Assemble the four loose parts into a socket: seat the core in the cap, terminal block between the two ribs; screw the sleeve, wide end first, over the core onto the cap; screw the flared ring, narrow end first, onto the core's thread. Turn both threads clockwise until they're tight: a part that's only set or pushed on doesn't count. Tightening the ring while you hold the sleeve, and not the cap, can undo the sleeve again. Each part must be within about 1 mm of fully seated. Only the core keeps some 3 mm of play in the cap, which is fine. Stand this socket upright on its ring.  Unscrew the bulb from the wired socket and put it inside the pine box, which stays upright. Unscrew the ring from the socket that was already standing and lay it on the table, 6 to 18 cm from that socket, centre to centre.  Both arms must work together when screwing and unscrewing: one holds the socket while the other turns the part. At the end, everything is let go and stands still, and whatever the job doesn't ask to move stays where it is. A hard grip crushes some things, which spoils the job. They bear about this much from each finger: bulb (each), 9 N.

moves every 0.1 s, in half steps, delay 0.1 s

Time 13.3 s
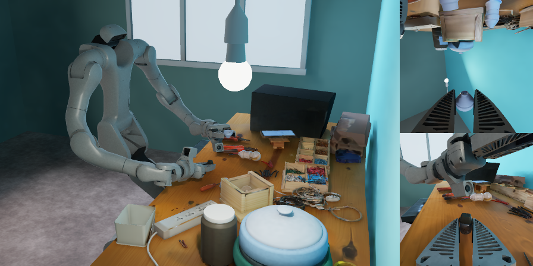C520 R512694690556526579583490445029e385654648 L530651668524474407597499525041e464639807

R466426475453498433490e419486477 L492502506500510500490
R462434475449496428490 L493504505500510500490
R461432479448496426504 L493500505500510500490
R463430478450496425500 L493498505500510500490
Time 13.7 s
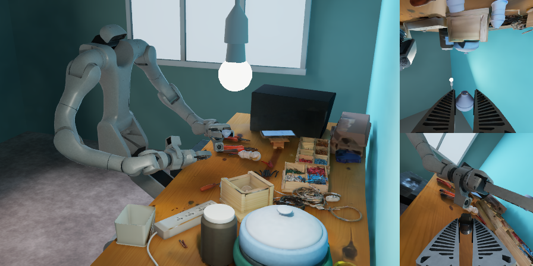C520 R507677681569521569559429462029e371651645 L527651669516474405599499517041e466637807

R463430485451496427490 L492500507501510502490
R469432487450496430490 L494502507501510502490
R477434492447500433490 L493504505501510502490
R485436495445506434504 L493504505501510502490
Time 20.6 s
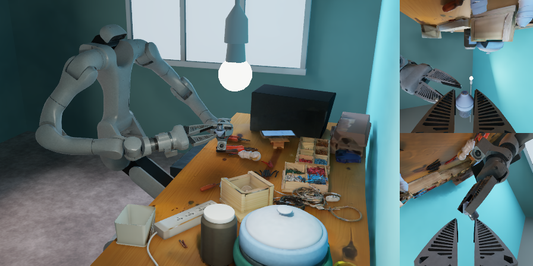C520 R514650667593497536472432568038e353649657 L521651673495474404600499495041e482627803

R506538482566490555500 L519510499501464502490e478500531
R509540479566492555500 L517508499500464500490e478502526
R512536476562496550500 L520502501500464500490
R509520481536498531500 L509504501501480502490
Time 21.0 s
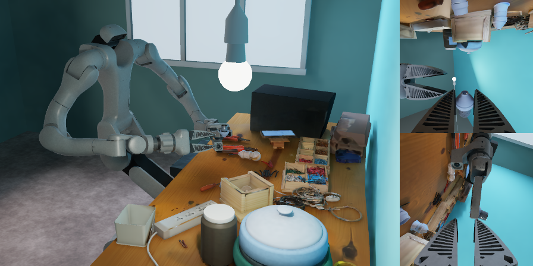C520 R515657665590512543499405530038e360650651 L526651672518474405598499519041e478627808

R510524477540500533500 L506508500501480502490
R512536471559502549500 L523508497501468502490
R514548466567504557500 L514512497502472504490
R516550461567508557500 L508512494501478502490
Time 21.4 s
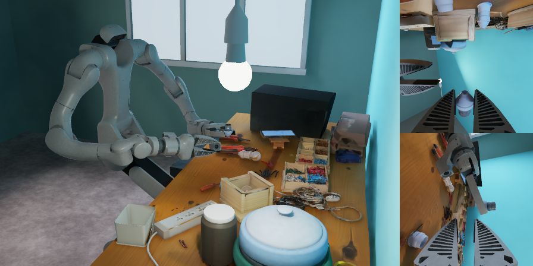C520 R516664662583522551534407486038e369651645 L531651672538473411592499540041e474630810

R516552461565512558500 L503512497501488502490
R515554462563514558500 L494510496
R513556464562518561506 L497508497
R515556463562520561506 L497508499
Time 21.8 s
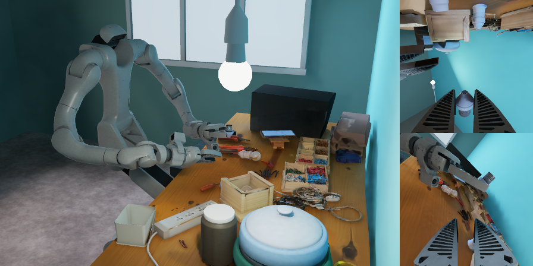C520 R518673656577530557561440449039e376651641 L532651672542473414590499544041e472631810

R515556468562522561506 L497508499
R516556470563522563500 L497508499
R515554472564520562505 L497506499
R516550470562520561500 L497504499
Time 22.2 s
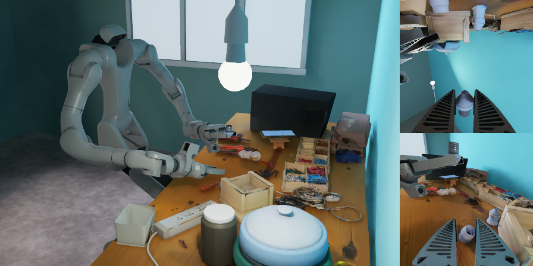C520 R520686650569537562564508424046e387650639 L532652672543474413590499544041e472631810

R515540474551518550500e562480468
R516528481539514538500e550478469
R507518475517508521500
R505502487504504505500
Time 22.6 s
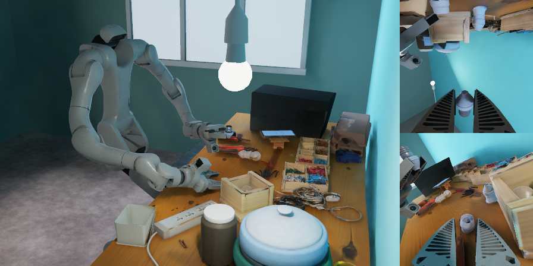C520 R522693647565537567551545426047e397648635 L531652672543474413590499544041e472631810

hold
hold
hold
hold
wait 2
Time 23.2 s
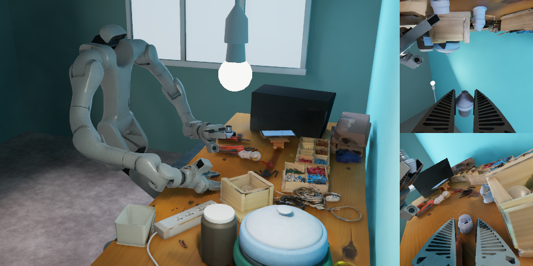C520 R522693646565537566549546426047e398647635 L531652672543474413590499544041e472631810

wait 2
R514508518
R530514535
R530516535
R527510524
R519508514e509496496
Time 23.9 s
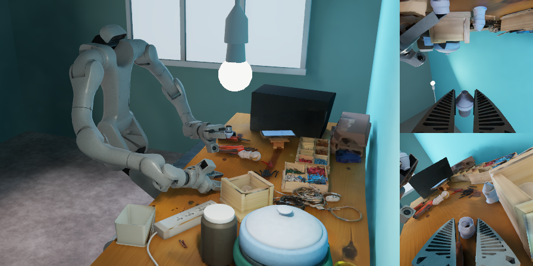C520 R526695652565537566549547426047e400648637 L531652672543474413590499544041e472631810

R513504510e504494490
R507500497
R505498496
R503498497
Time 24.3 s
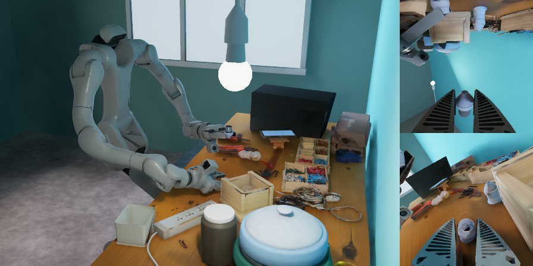C520 R528697654565537566549547426047e401648637 L531652672543474413590499544041e472631810

hold
hold
R500498500498500501478
R500500500499500503478
R498502501501500502492
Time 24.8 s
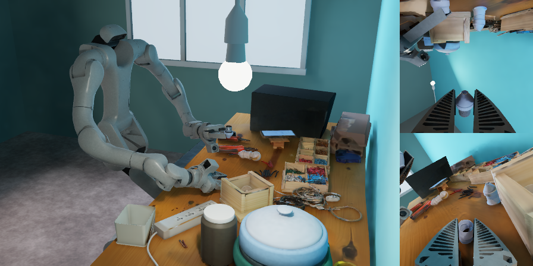C520 R529696654565537566549546426032e401648637 L531652672543474413590499544041e472631810

R500502500500500500494
R500502500500500500494
R498502501500500500494
R498502501500500500504
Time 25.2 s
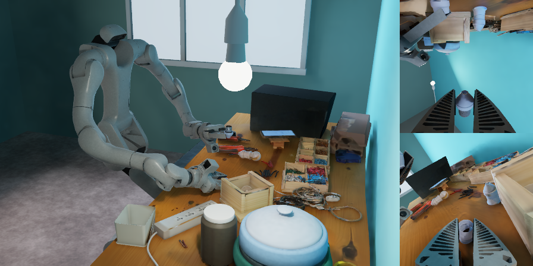C520 R529696653565537566549546426032e401648637 L531652672543474413590499544041e472631810

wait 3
R501488497
R504476494
R508454488498500501500
R510434487496500500500
R510408498483500496500
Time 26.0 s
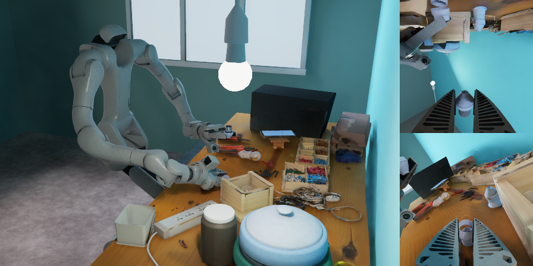C520 R529689653565538566549546426032e400647635 L531652672543474413590499544041e472631810

R505394513474502494500
R497392525471500492500
R494396528472498494500
R497390525472500494500
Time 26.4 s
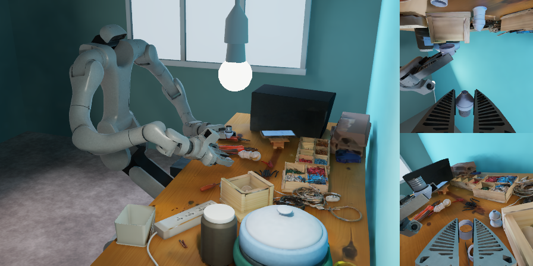C520 R530668656567548557550528418032e400645631 L531652672543474413590499544041e472631810

R503384523471500492500
R504382524470498491500
R504382524470498491500
R503398533471500492500
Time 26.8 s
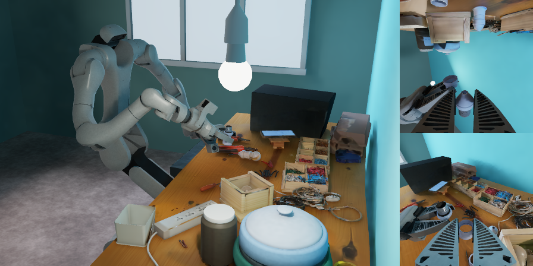C520 R530647660569556545550508414032e406639625 L531652672543474413590499544041e472631810

R507410543470500491500e540398408
R508444551465502493500e541398416
R510462567460504493500e559410443
R510474556468504491500e552436468
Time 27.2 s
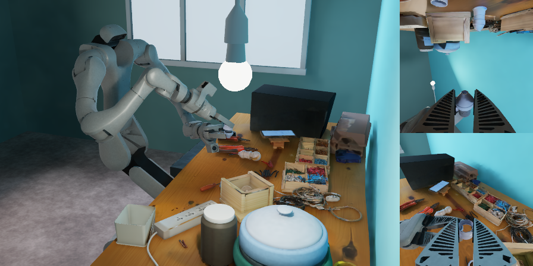C520 R531639669571559539551496414032e413630618 L531652672543474414590499545041e472631810

R505484550480502493500e538456482
R500486543492498497500e517470484 L492498497
R497488536502494499500 L489496494
R494490528504494500500 L486496493
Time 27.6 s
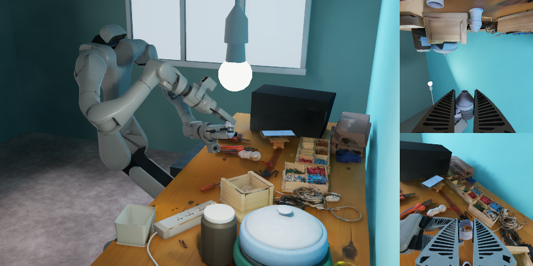C520 R533639674574562528548482414032e418622614 L533653673545474414589500546041e472631810

R495494524504496500500 L486496493
R494494522504496500500 L488496492
R497496508e495494493 L497496497
R498498505
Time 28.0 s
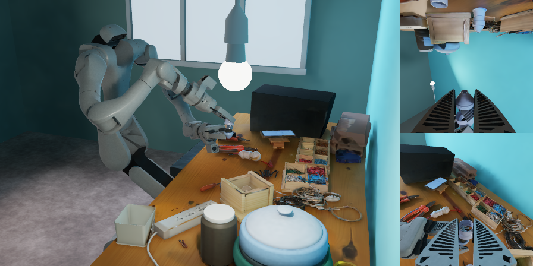C520 R533638677573561531549484415032e419622613 L531653672543474413590500544041e472632810

hold
hold
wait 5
R501506497
R503510497
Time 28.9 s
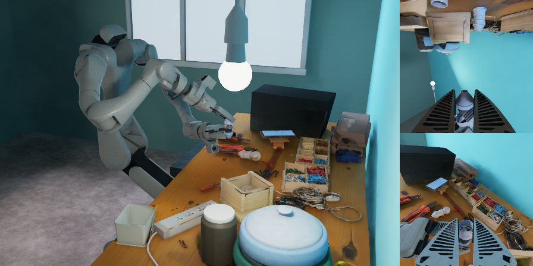C520 R532638678573561531550484415032e418621613 L531652672543474413590499544041e472632810

R501516497e474484478
R500522500e472480473
R502514488
R499516487
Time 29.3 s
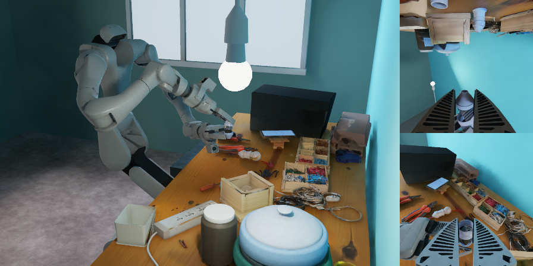C520 R533640679573560532550485415032e415618610 L531653672543474413590499544041e472632810

R498516486499500498500e468486481
R495518483502500499500e460484475
R496516480514500497500 L500494500
R499516481525498492500 L503492501
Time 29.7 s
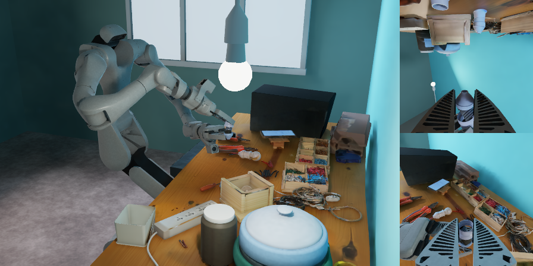C520 R533640678574556537551488415032e407617606 L531653671542475413590499544041e472632810

R494522485529498490500 L503494501
R492526486529498492500 L503496501
R494528490516500498500
R494528492
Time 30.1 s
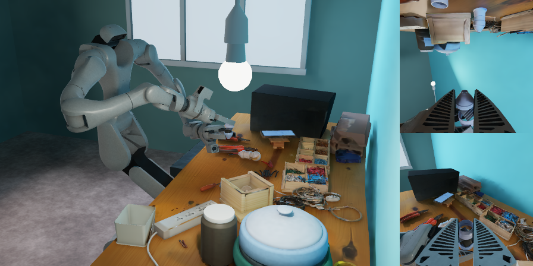C520 R533640678577543548553499415032e393618604 L531653671542474413590499544041e472632810

R496526491
R496524491
R496522491
R496522491
R496522491
R496522491
R496522491
R496522491
R492538486
R490552480
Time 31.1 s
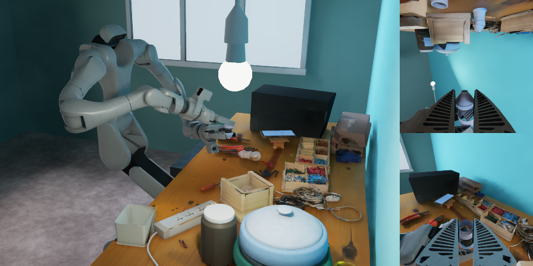C520 R533640678577541549553500415032e391618605 L531653671543474413590499544041e472632810

R490554480498502505500
R491552482497502508500 L501494502
R492552481495502509500 L499492503
R494554481494504507500 L498490501
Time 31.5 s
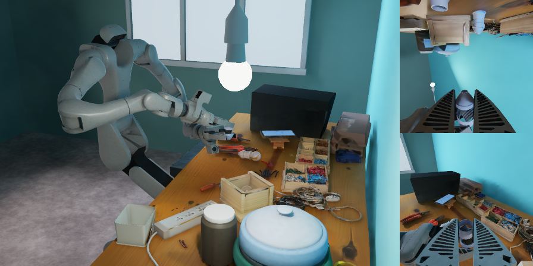C520 R532642678577540550554500416032e389619605 L532654671543476413590499544041e472632810

R493556479496504506500e489518511 L498490501
R491560478497504508500 L496488500
R491558478496504510500 L496486502
R493554477493504509500 L498482501
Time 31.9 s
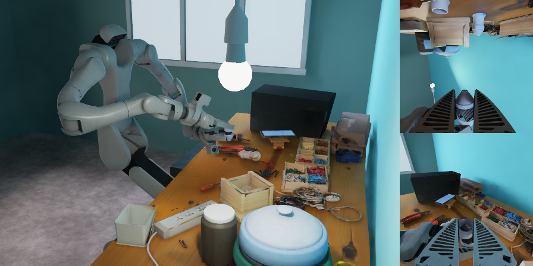C520 R532644678577539550554501416032e388621606 L532655671543476413590500545041e472632810

R494552474493504509500 L498482501
R494550474493504509500 L498482501
R494550474493504509500 L498482501
R494550474493506509500 L498482501
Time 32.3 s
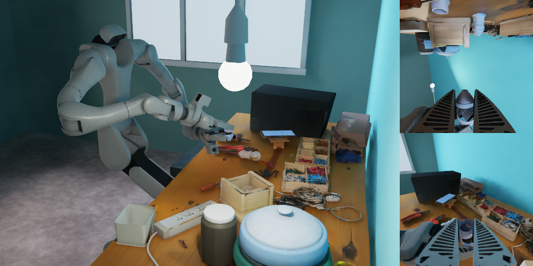C520 R532645679577539551555501416032e388621606 L532655671543476413590500544041e472632810

R494548474493506509500 L498482501
R494548474495504509500 L498482501
R493548473495504509500 L498482501
R493546473492506507500 L498482501
R494546474492506507500 L498482501
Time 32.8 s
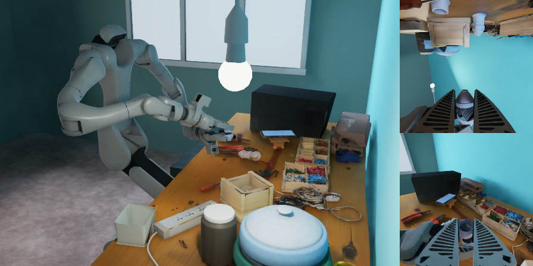C520 R532645679577539551554501416032e388621606 L531655671543476413590500544041e472632810

R496546474493504509500 L498482501
R495546472493504509500 L498482501
R495546472492504507500 L498482501
R496546474492504507500 L498482501
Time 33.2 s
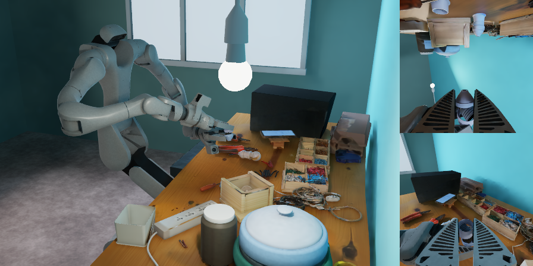C520 R532645679577539551555501416032e388621606 L531655671543476413590500544041e472632810

R496546474493506509500 L498482501
R498522473495506509500 L498482501
R498496475493504509500 L498482501
R501502476492504506500 L501482502
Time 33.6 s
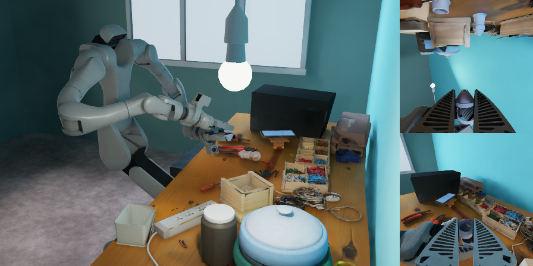C520 R531644678576541550554502416032e389621606 L531654671542475413590499544041e472632810

R504514477494504502500 L504490505
R504524477494504502500 L504496505
R504528477494504502500 L503496503
R504532477494504502500 L503496503
